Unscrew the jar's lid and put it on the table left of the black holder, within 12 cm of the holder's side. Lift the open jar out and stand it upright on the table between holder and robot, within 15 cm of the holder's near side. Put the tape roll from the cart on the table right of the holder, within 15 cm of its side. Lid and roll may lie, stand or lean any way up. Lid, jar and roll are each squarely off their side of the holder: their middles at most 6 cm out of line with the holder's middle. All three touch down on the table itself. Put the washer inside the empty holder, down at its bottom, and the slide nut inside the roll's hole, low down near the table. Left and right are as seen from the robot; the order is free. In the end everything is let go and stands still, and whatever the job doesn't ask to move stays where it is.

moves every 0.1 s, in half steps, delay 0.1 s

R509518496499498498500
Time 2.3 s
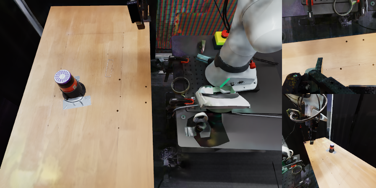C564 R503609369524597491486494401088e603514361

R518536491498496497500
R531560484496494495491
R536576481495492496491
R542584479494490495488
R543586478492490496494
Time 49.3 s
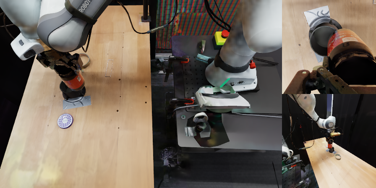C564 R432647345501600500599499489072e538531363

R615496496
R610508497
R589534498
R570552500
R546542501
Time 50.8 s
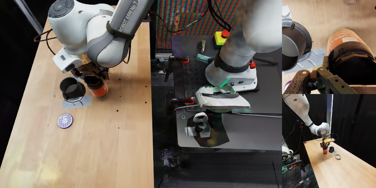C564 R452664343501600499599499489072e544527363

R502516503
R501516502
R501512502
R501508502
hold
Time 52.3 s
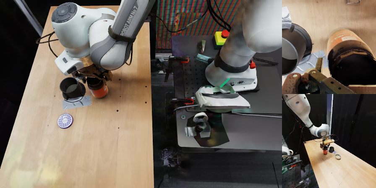C564 R452667344500600500599500488088e542528363

hold
hold
hold
hold
hold
hold
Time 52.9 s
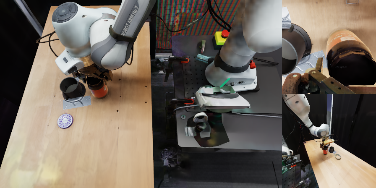C564 R452666344500600500599500488088e543527363

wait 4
R497498480
R494496459
R491492434
R487490417
R495490411502506496500
R505494411504510492500
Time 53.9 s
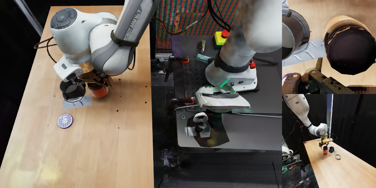C564 R452665337499600499599501489088e543527362

R534502435507518482494
R555510456509526478494
R572516476511532474492
R581516484512536473500
R590516487512538473493
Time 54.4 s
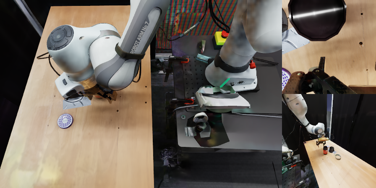C564 R461666324508600502597492476079e543527357

R595516486512538473500
R598512487514538475493
R599510488516538475500
R599506488516538475492
R599506488519538476500
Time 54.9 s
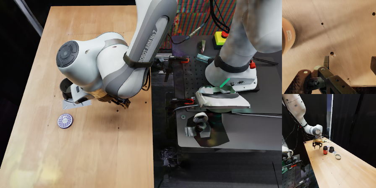C564 R478670321524597506587481453069e544527355

R599506488519536476493
R599506488520536477500
R599506488522536476493
R597504489523536478500
R596504488523536478493
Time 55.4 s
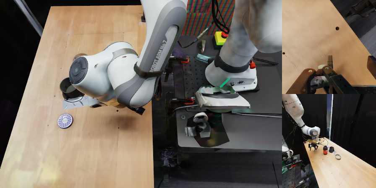C564 R496673319540591511571477434058e545527352

R594506489526534478500
R596506488526534478493
R595508486528534477500
R594512485528534477493
R594514485528532477500
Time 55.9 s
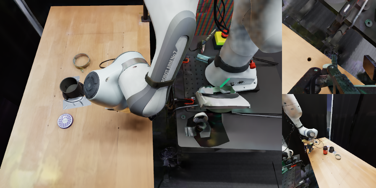C564 R514674317553584515553481417048e545527349

R594516485530532477493
R594518485530532477500
R591520484530530477494
R586524488527526480500
R563518490521518484500
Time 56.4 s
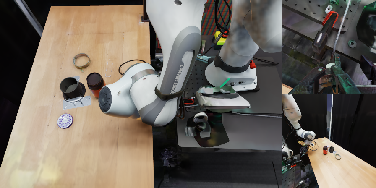C564 R531677315565574518536492407038e543529346

R551522494516514488500
R542524496513512490500
R538526497510510490500
R533526498507510492500
R524524495506508495500
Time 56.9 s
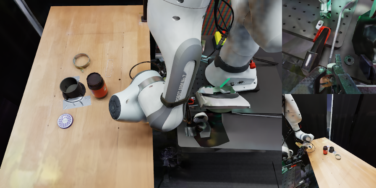C564 R541681315570568520530498405037e541531344

R516522495505506496500
R514522495503506498500
R512522493
R514522495
R514522495
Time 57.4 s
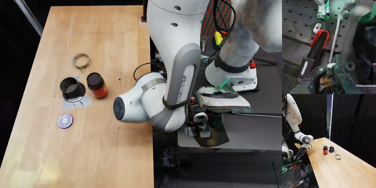C564 R544683316571567520528499404037e539532343

R514522495
R509518496
R505514494
R502510493
R500510493
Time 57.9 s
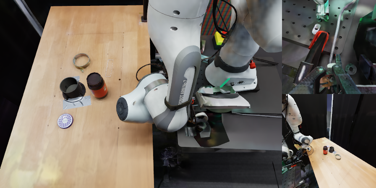C564 R546685316571567520528499404037e538533343

R500508493
R500508493
R500508493
R498506494
R496504495
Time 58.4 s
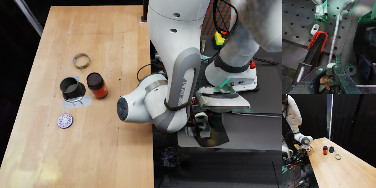C564 R547686316572567519527499404037e538534342

R495502496
R496500498
hold
hold
hold
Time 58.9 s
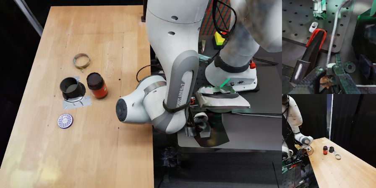C564 R546687315572567519526499403037e537534341

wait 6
R503504500
R503510500
R503514500
R500516500
R497518500
R494518499
R494520499
R494520499
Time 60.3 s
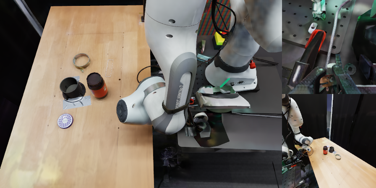C564 R547688315573566519526499403037e536536341

R493520500
R493518500
R493516500
R493514500
R493514500
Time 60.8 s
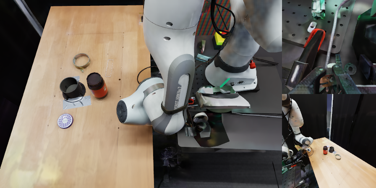C564 R547689315574565519526499403037e535537341

R491514502
R494512502
R495508504
R497504502
R497504502
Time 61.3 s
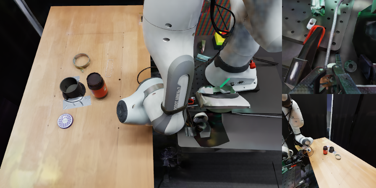C564 R547690315573566519525499403037e535537341

R497504502
R497504502
R497504502
R497504502
R497504502
R497504502
R497504502
R497504502
R498500501501498502464
R498498501501498502463
R499498498501498502468
R499498498501498502478
R500498500501498502481
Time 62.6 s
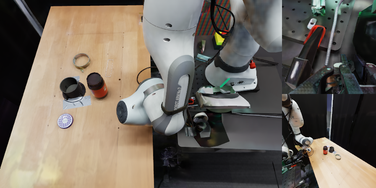C564 R547690315572566519526500403020e535537341

R500498500501498502481
R498486501500500500481
R496474501
R483456498
R471440494
R468434494
R469436496
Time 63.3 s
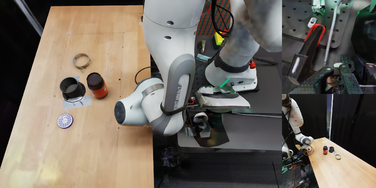C564 R544687314572567520527500404020e536536341

R483450500
R495464504
R504472505
R506478505
R506478505
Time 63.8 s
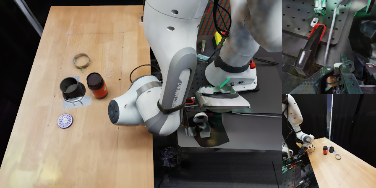C564 R540683313571567520527500404020e538533342

R504480502
R503484500
R503490498
R505496496
R506500498
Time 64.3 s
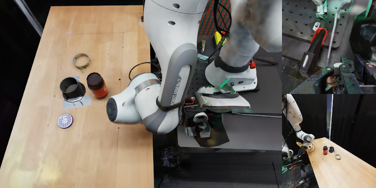C564 R540680314572566520526500403020e539532342

R507502500
R506502501
hold
hold
hold
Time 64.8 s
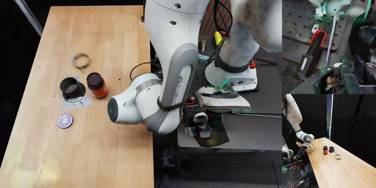C564 R541680314573566520526500403020e540532343

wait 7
R483488500
R468472501
R441442504
R418416507
R403404511501498502490
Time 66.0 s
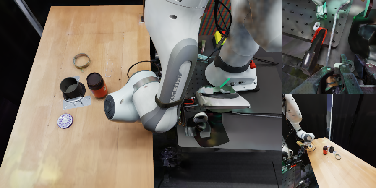C564 R537677314572567518526499403020e541531344

R396406515501498504490
R400420520502496509490
R405434524501496512490
R408448527501496514490
R409456529499496518490
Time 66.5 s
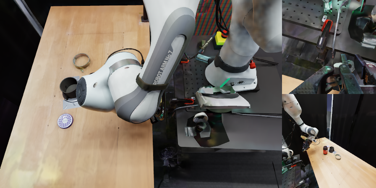C564 R520662314567573515525498403020e547526347

R407464533498496524490
R404470532497496530490
R400478533496496538490
R400484533496496541490
R401486535494496542490
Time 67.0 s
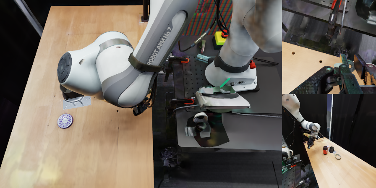C564 R502656318553584512525498403020e552523350

R405488537494496542490
R408490537494496542490
R408490537494496542490
R409490536494496542490
R409488536493496540490
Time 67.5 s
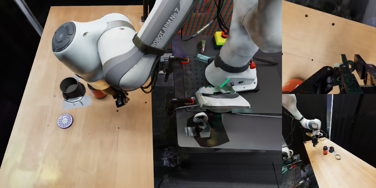C564 R483653322527596505525498403020e558520353

R410490537495498536490
R412492539495498534490
R410496540496496525490
R410498540499496518490
R407504540501496512490
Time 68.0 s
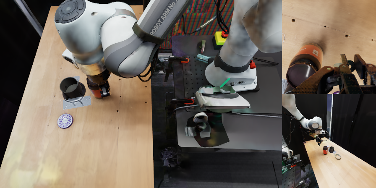C564 R467650327504600499525498403020e560519355

R400508537502496506490
R392514536
R388520537
R387524540505496496490
R390526540505496494490
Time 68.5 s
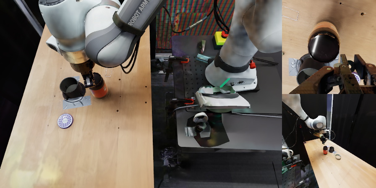C564 R451648334498600498525498403020e554521356

R392526539505496494490
R392524539505496494490
R393530541505496494490
R393536541505496494490
R403558538506496491490
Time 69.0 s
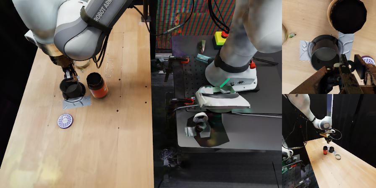C564 R434648341497600497525498403020e542528358

R411576535506496491490
R431598524507496492490
R449612518507496492490
R464616512505496494490
R470610507505496496490
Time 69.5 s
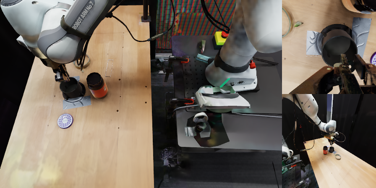C564 R424658345499600498525498403020e531537359

R476590508506496498490
R479578508506496498490
R480566507506496498490
R480560507507498500490
R483556508507496500490
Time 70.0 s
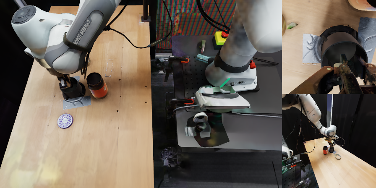C564 R423670345500600497525497403020e525544359

R483552508507498500490
R485544506506498498490
R485542506506498498490
R485542506506498498490
R486546505507498500490
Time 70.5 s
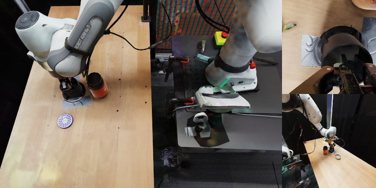C564 R422674345500600497525497403020e524546359

R486546505507498500490
R488542507507496500490
R488536507506498498490
R488532507506498498514
R488528507506498498508
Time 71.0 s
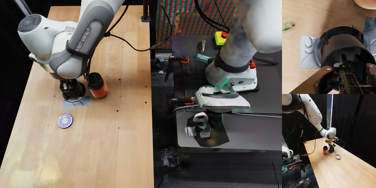C564 R422677345500600497525497403020e523547359

R489528506506498498508
R489528506506498498500
R491528504506498498500
R494520502
R496510501
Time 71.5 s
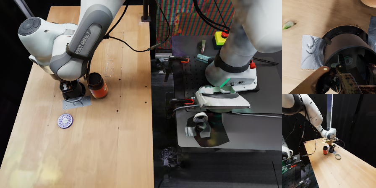C564 R421680346500600499527499404027e521549359

hold
R502496499
R504494499
R506494501
R506494501
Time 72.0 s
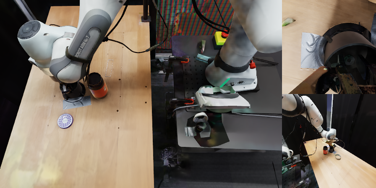C564 R420681346500600500527500404027e520551358

R507496502
R506496501
R506496501
R506496501
R506496501
R504496499
R503496500
R503496500
R503496500
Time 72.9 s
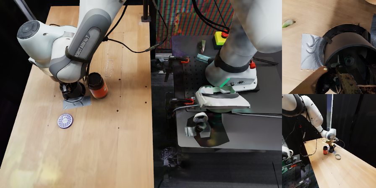C564 R420681346500600500526500403027e520551358

hold
hold
R504500499
R504502499
hold
hold
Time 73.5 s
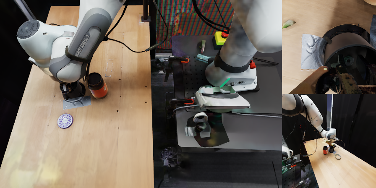C564 R421680346501600500526500403027e520551358

hold
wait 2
R497480500
R497458500
R500418500
R503384500
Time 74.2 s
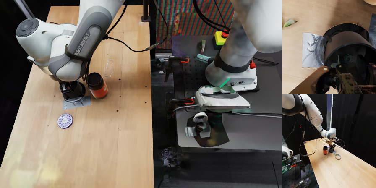C564 R420679346500600500526500404027e521550358

R522364499
R536356495
R564386492
R584420489
R600460487
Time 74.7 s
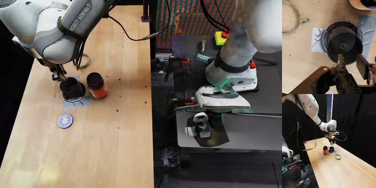C564 R423654347499600502527502404027e532537358

R606484485
R606498485
R601502484494502502500
R598500484495502504500
R598498484495502504500
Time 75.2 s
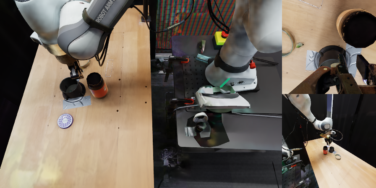C564 R442651346502600502527502404027e544527358

R595496483494502505500
R595496483494504505500
R594498485492506503500
R594498485493508500500
R591502484490512497500
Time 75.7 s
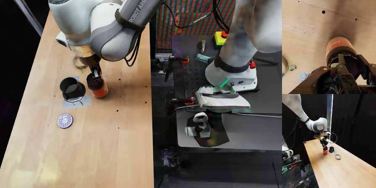C564 R460653345503600501526500404027e556520358

R588504484489516496500
R584508485488520494500
R582510486488522491500
R580514487487524490500
R580514487486526485500
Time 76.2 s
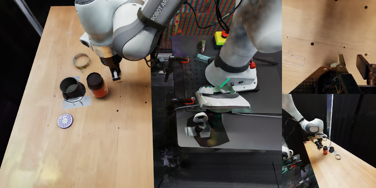C564 R479656344511599496517494402027e565517358

R582516489487528482500
R581514491488528481500
R580514493488530481500
R578512494488530481500
R579512496489530478500
